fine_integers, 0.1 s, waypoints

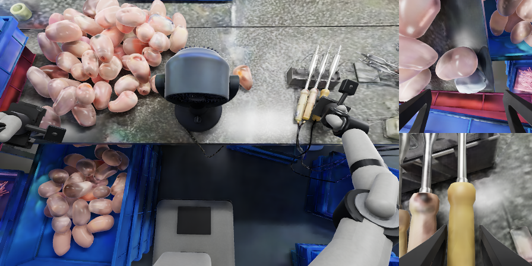R 561 -515 29, 71 -19 -68, -35 -93 -11, 34. L 403 460 162, 26 32 -91, -95 26 -17, 75. Camera 201 -62 705, 33 3 -94, 2 -100 -2
56146,-51520,2905,27838,-5695,12304,3400,40347,45962,16193,-16895,21452,1286,7472

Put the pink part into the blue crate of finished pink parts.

56276,-51527,3246,27851,-5637,12328,3394,40362,45933,16153,-16932,21558,1387,7590
